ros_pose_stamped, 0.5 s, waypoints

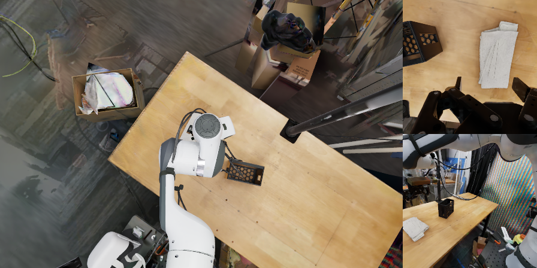R 632 254 177, 0 -1 -100, -19 98 -1, 87. Camera 526 204 1304, 10 7 -99, 60 -80 0
pose: {position: {x: 0.6321, y: 0.2536, z: 0.1766}, orientation: {x: 0.097, y: -0.995, z: 0.003, w: 0.001}}
gripper: {position: 0.0875}

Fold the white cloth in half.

finished: true
